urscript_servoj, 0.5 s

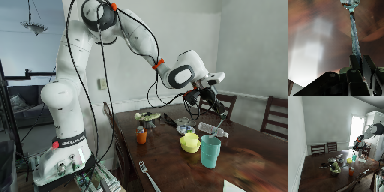R joints -24 20 -20 -119 2 170 13, 510 -498 264, 31 -44 -85, 81 59 -1, 12. Camera -115 -600 485, 70 69 -21, 70 -72 -3
servoj([-0.4143, 0.3456, -0.3510, -2.0848, 0.0295, 2.9662, 0.2214])
rq_move(220)

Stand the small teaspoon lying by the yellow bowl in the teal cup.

servoj([-0.3083, 0.4898, -0.4312, -2.2290, 0.0415, 3.3797, 0.3133])
rq_move(255)
